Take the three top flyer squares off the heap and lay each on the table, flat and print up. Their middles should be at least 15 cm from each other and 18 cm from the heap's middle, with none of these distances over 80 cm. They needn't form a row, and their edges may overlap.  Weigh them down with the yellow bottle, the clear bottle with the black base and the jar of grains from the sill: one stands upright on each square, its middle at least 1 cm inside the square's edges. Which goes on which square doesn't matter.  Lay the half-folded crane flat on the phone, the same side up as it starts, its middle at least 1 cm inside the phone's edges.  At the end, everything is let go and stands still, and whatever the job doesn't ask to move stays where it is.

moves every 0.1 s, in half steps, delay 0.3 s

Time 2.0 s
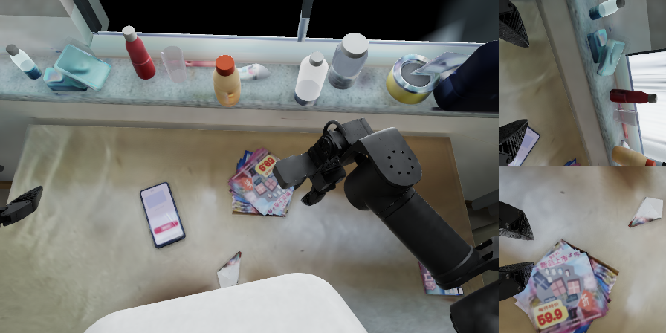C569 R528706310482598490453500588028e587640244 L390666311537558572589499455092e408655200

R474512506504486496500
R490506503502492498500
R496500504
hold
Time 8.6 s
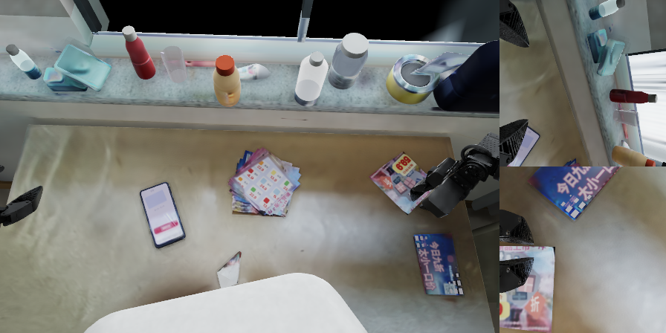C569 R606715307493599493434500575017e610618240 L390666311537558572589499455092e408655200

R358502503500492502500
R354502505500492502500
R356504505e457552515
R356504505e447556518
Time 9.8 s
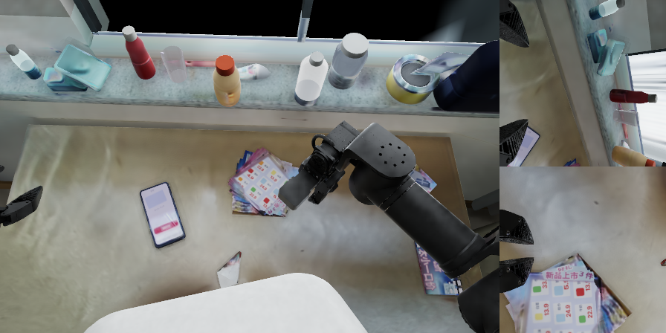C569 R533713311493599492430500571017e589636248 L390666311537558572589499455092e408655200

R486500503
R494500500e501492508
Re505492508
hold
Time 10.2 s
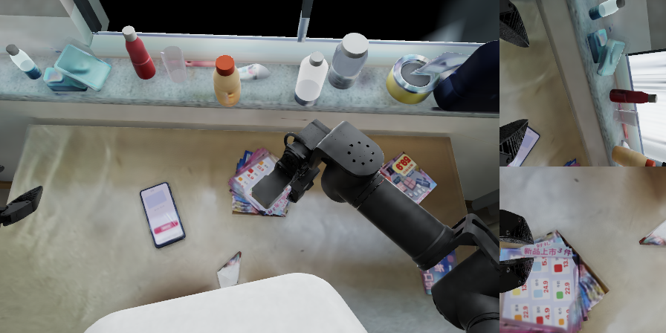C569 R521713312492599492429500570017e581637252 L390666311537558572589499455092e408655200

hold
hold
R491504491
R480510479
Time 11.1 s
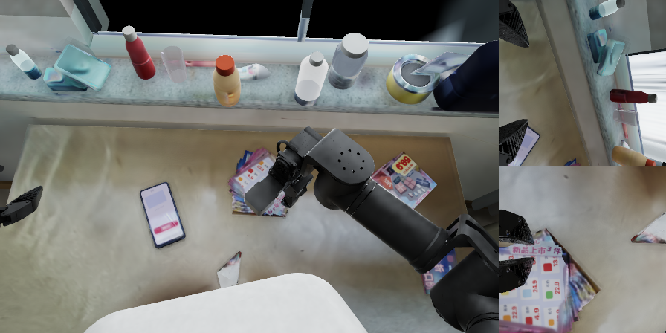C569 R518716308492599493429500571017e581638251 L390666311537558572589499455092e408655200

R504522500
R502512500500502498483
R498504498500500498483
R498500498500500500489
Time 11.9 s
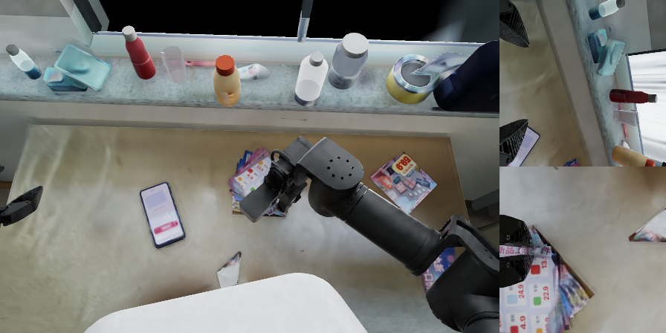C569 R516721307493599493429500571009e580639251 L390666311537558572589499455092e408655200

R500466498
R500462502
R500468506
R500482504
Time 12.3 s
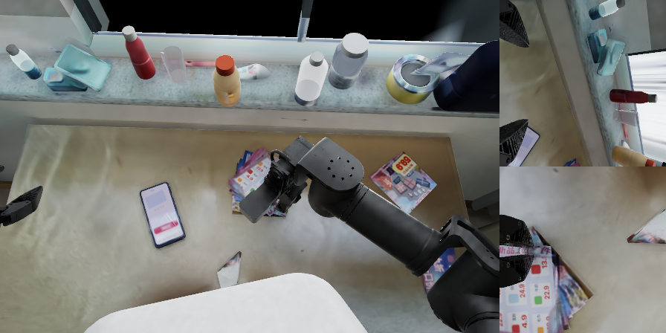C569 R517719306493599492429501571009e580638251 L390666311537558572589499455092e408655200

R498492502e505490508
Re505490508
hold
hold
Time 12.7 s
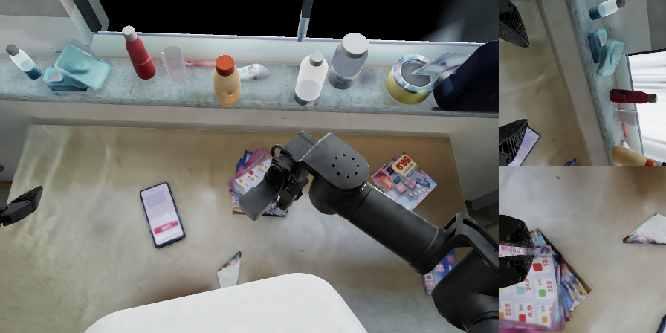C569 R516714307492599492429500571009e581637252 L390666311537558572589499455092e408655200

hold
hold
R515494487
R528488472
R554490446
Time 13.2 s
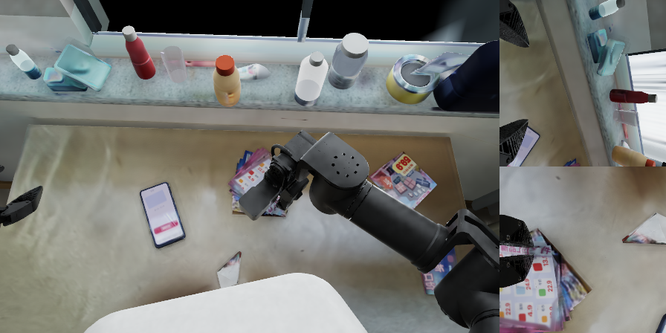C569 R516714307493599492429500571009e584636251 L390666311537558572589499455092e408655200

R568490426
R585496413
R589500407
R587504409
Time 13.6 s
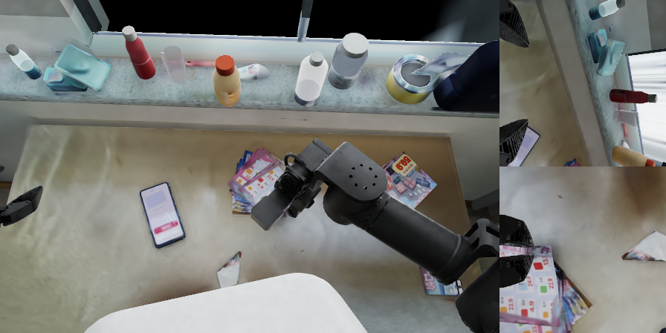C569 R526711298493600493429500571009e593634244 L390666311537558572589499455092e408655200

R582506413
R565516429
R554526442
R538538453
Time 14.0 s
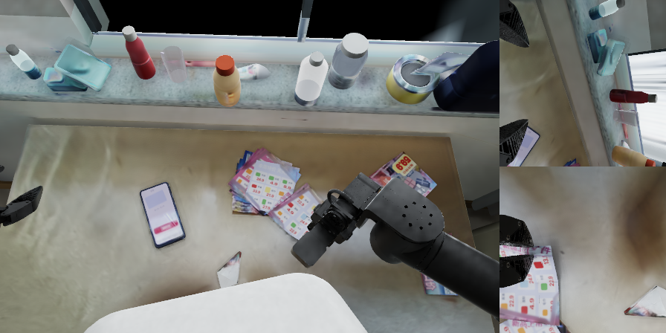C569 R544711281492599493429499571009e609627230 L390666311537558572589499455092e408655200

R533546461
R524540470
R518530479
R509516487498500500514
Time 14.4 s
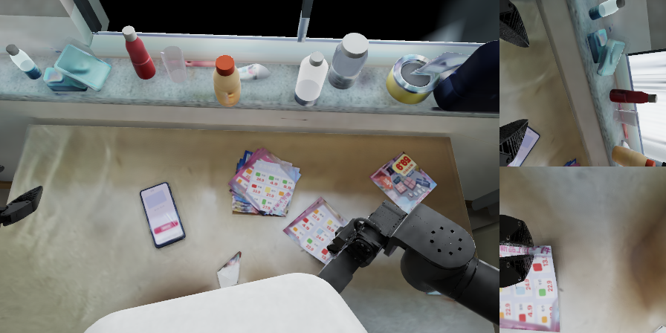C569 R552718272492599494429499571009e615622222 L390666311537558572589499455092e408655200

R505508492498500498510
R502504496500500500508
R500502496
R500502496
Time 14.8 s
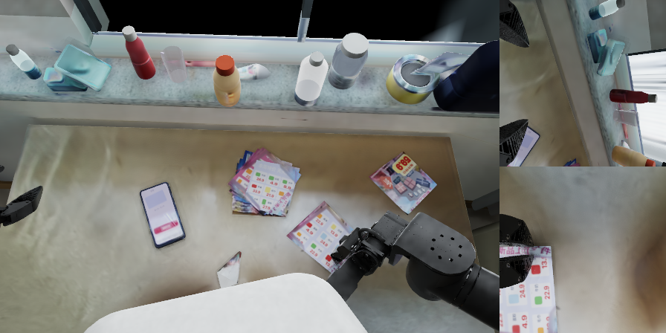C569 R555721270493599493429500571016e616621220 L390666311537558572589499455092e408655200

hold
hold
hold
hold
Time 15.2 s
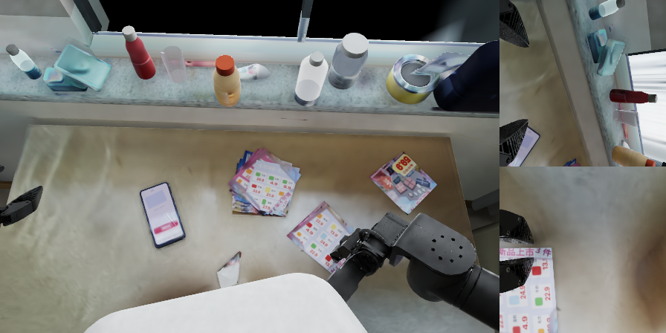C569 R555721270492599493429500571017e616621220 L390666311537558572589499455092e408655200

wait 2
R500482500
R500462500
R487452517500510502500
R472454530498520502500
R445472546496532506500
R428488558497542510500
R423496564495546512500
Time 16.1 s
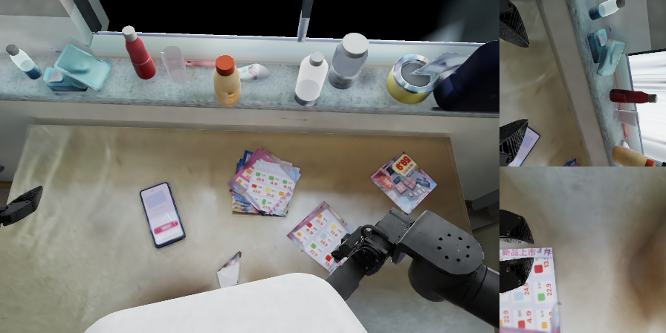C569 R553715270492599491433501574017e616621220 L390666311537558572589499455092e408655200

R421496566495548512500
R421496566497548512500
R419496565499548514500e427564522
R421496566499550514500e421560518
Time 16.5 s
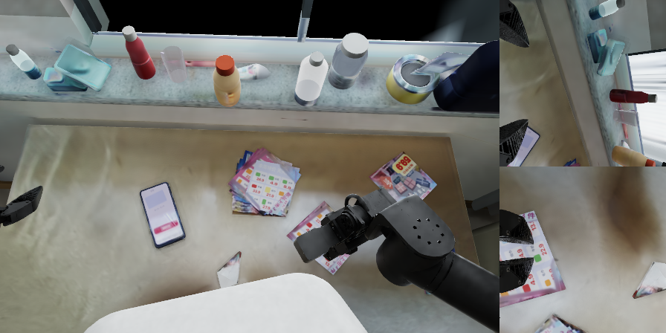C569 R538714282481598492463501593017e606632227 L390666311537558572589499455092e408655200

R420498560497550514500
R428498558501546512500
R434498555503542512500
R445498544501534510500
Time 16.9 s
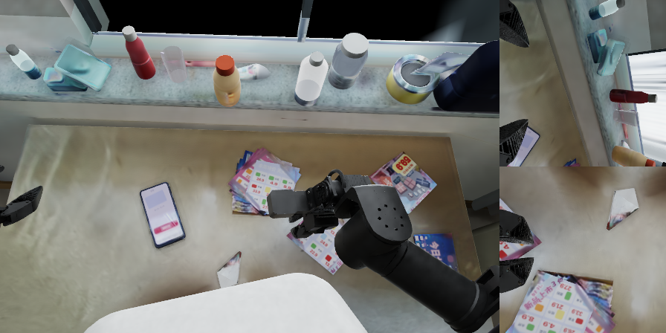C569 R521713295470596499498501600017e591643232 L390666311537558572589499455092e408655200

R457498535501528508500
R472498526502520504500
R481500518500512504500
R493500509500506502500
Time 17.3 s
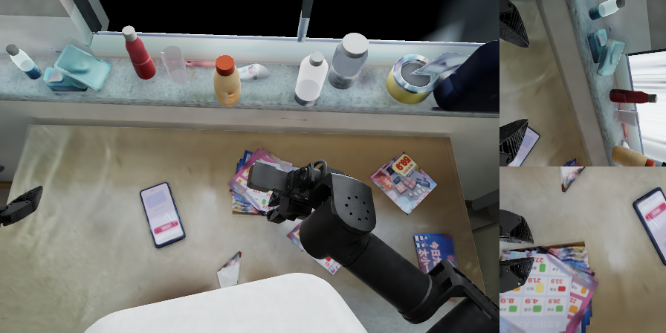C569 R510713304465593508524500597017e579650234 L390666311537558572589499455092e408655200

R500500504
hold
hold
hold
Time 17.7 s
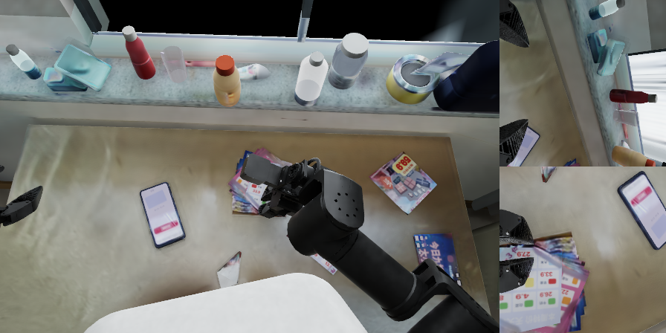C569 R507713306464593510529500596017e574651235 L390666311537558572589499455092e408655200

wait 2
R484502505
R467508509
R457512511
R459514513
R477520510
R490526505
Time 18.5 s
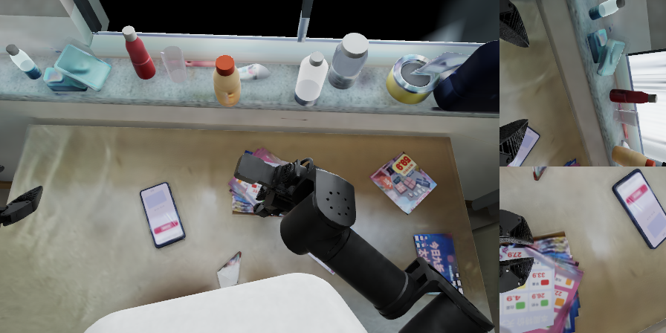C569 R502715307464593511529500596017e570652236 L390666311537558572589499455092e408655200

R500526500
R500524496
R502514498500498500483
R502506498498498500483
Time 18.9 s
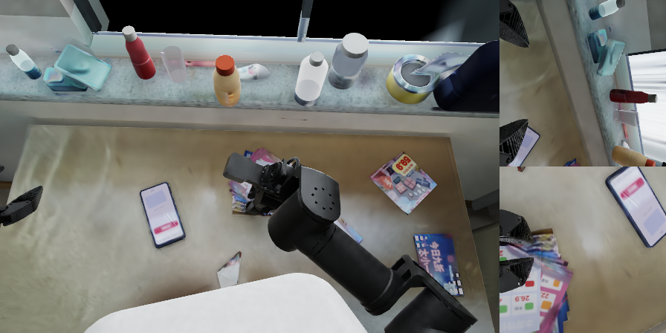C569 R499719309464593511529500596017e566653237 L390666311537558572589499455092e408655200

R502502500498500500489
R502502502500500500492
R500500502500500500492
R500500502500500500492
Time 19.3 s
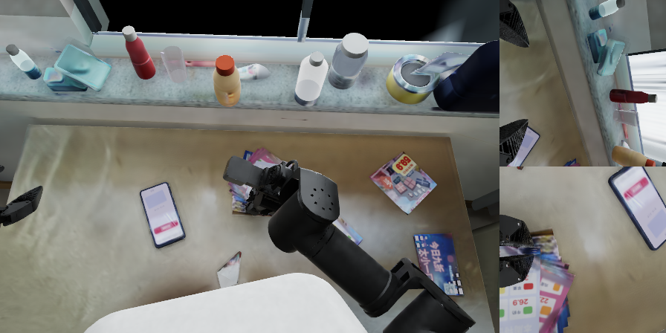C569 R498721308464593510528500596009e566653237 L390666311537558572589499455092e408655200

R502482500
R500464500
R498460504
R498468504e514488519
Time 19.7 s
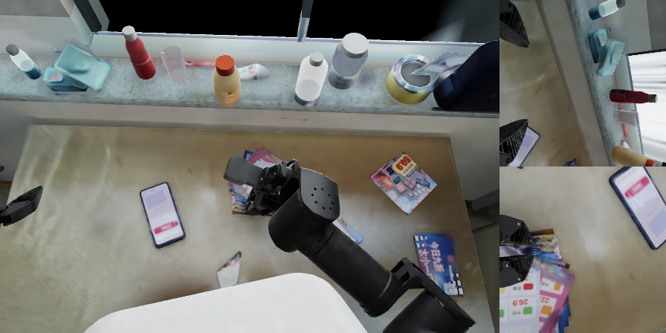C569 R499720308464593510529501596009e566653237 L390666311537558572589499455092e408655200

R502484502e511490513
R502494504
hold
hold
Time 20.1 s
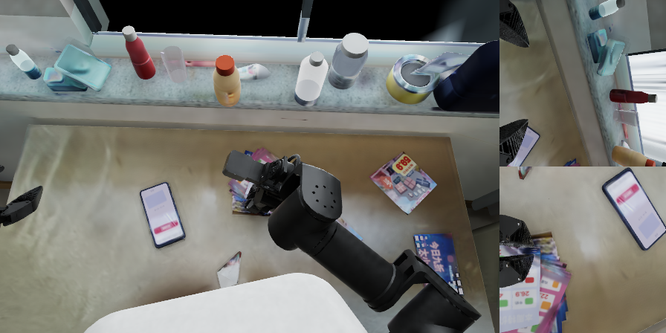C569 R498714308464593510529501596009e568651239 L390666311537558572589499455092e408655200

hold
R520494504
R543488509
R582484522
R608482528
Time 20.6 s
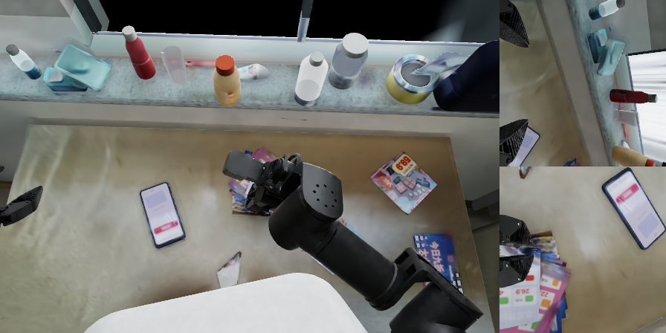C569 R500714308464593510528501596009e571650239 L390666311537558572589499455092e408655200

R629492530
R626500526
R608516522
R590524517
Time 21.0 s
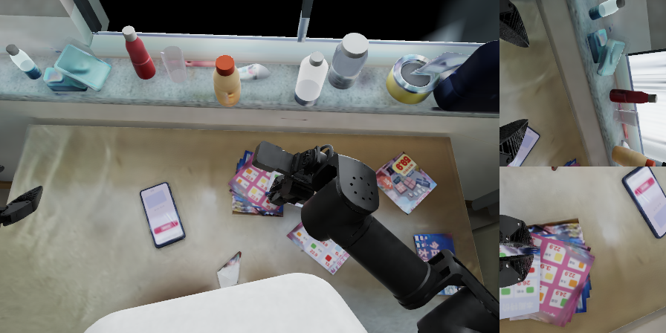C569 R519711313464593510527500596009e581647237 L390666311537558572589499455092e408655200

R567538509
R557548510
R538544503
R528532502
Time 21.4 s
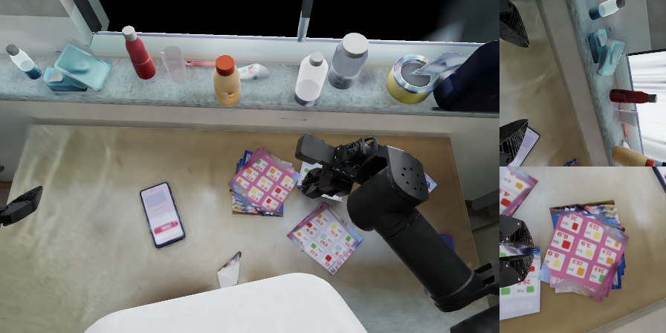C569 R537715317464593511528499596008e589644234 L390666311537558572589499455092e408655200

R512516499498502500514
R506506498498502500511e494506494
R500502498500500500508
hold
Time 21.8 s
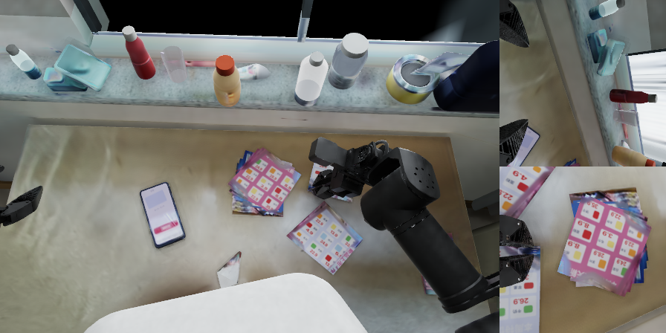C569 R543721318464593510528500596009e590644233 L390666311537558572589499455092e408655200

hold
hold
hold
hold
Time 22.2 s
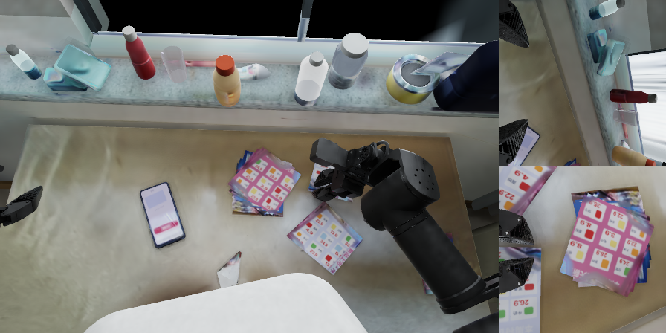C569 R543721318464593510528500596018e590644232 L390666311537558572589499455092e408655200

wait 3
R500480500
R500460500
R513432513505504514500
R522414524510506527500
R543414531515510537500
R543418533516512545500
R553422542516520545500
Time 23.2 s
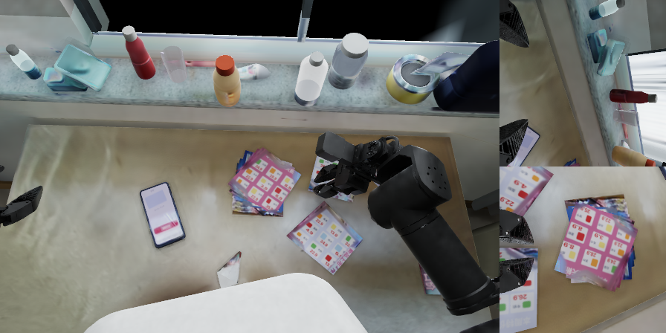C569 R543709320455588514530501595018e593643230 L390666311537558572589499455092e408655200

R556422550517524543500
R553420560517528537514
R551422568514534531514e478518500
R546420577514536523536e473518508
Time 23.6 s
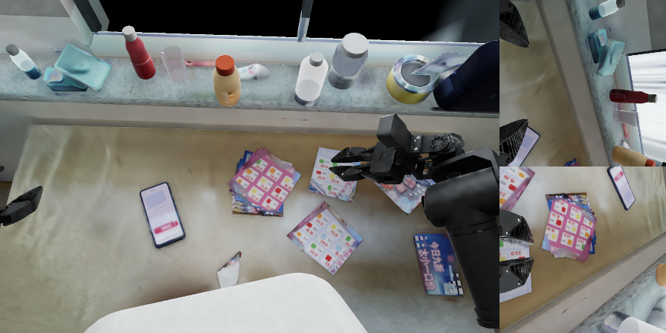C569 R551692328432567530539500592018e596643224 L390666311537558572589499455092e408655200

R546422581512538519529
R540420581513536513539
R536424577511536509526
R527438562509530507528
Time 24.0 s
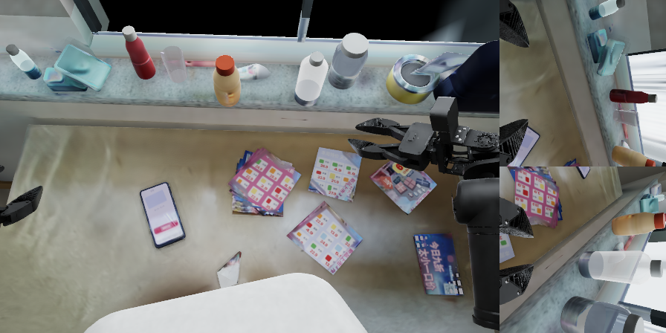C569 R561677343432551553562501579050e592646224 L390666311537558572589499455092e408655200

R520446553508524505518
R515464537506516504515
R508474525504508504508
R505488512
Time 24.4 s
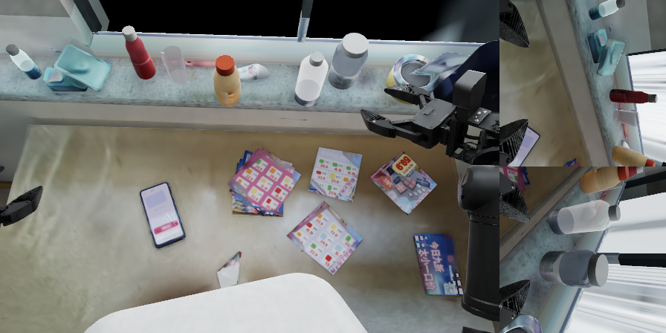C569 R568666356444544570578500563084e588647228 L390666311537558572589499455092e408655200

R502494506
hold
hold
hold
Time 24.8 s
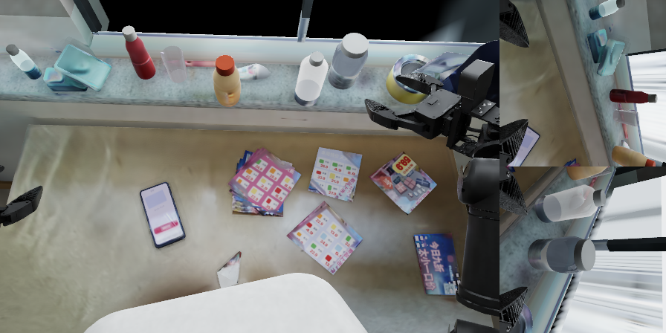C569 R569663359445542572580500560092e587647231 L390666311537558572589499455092e408655200

hold
R493504515
R484508529
R470512547
R462512559
R458508559
R460502555
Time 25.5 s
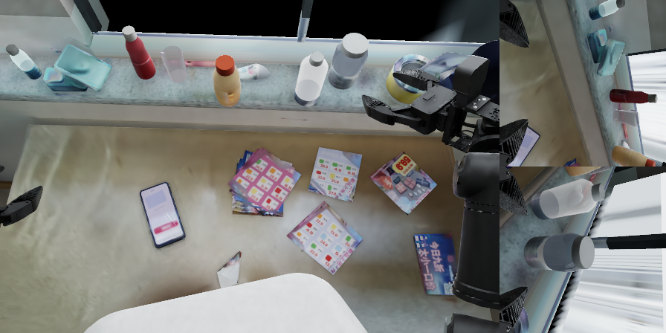C569 R566664364446542573580500560092e585646235 L390666311537558572589499455092e408655200

R462498549
R464498547
R473498534
R482498523
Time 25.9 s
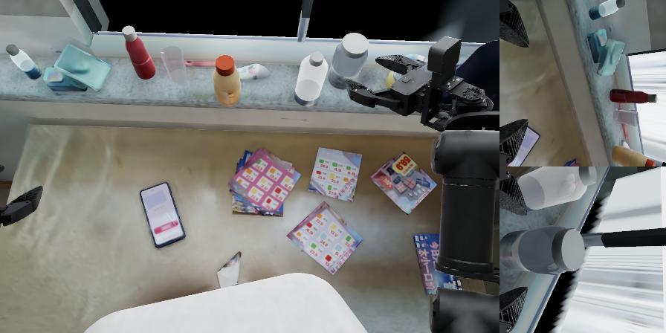C569 R559666375446542573580501560092e580643244 L390666311537558572589499455092e408655200

R491498511500500498460
R496498504500500498460
R498498500500500500460
R498498500500500500460
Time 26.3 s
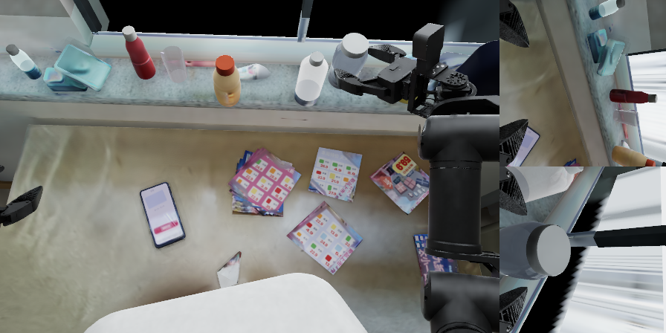C569 R555666381446542572580501560087e577641249 L390666311537558572589499455092e408655200

R498498500500500500460
R500498500500500500460
R500498500502500500460
R500486500
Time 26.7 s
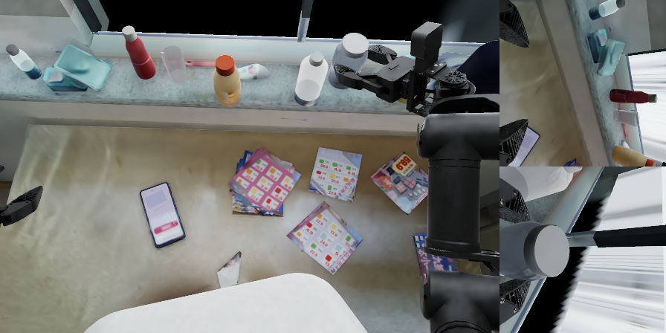C569 R555666381446543572580500560068e577641249 L390666311537558572589499455092e408655200

R500474500
R500470502
R502472504
R504482502
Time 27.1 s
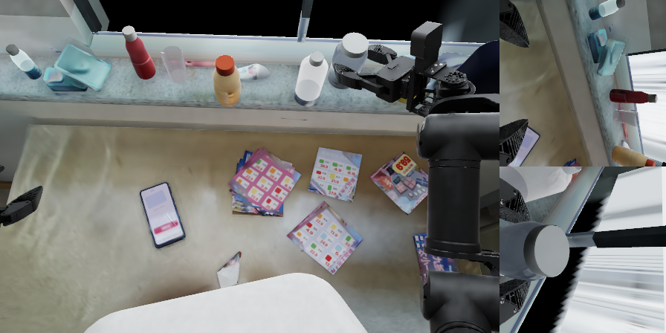C569 R554664380446543572580501560068e577641249 L390666311537558572589499455092e408655200

R504490502e512494499
R504494500
R502496500
hold
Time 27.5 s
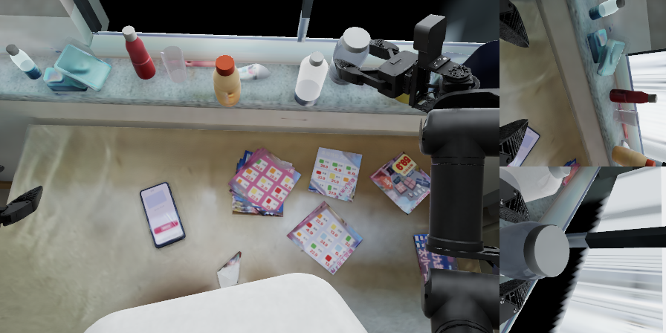C569 R554661381446542573580501560068e578641250 L390666311537558572589499455092e408655200

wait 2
R503498482
R505498461500502500490
R512502427498506500490
R516502400500508500490
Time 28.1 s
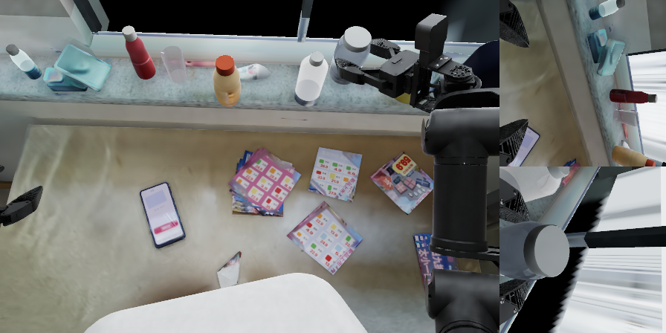C569 R554660379446542573580500560068e579642247 L390666311537558572589499455092e408655200

R519502382500508500490
R520504372500508500490
R535516379500514498490
R549532388500518498490
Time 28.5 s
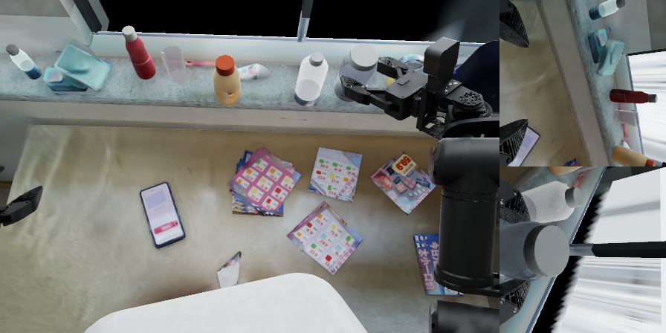C569 R556659362449542575583501556068e581649232 L390666311537558572589499455092e408655200

R570560418498524500490
R588580445498530502490
R595592460498532502490
R596596466496532500490
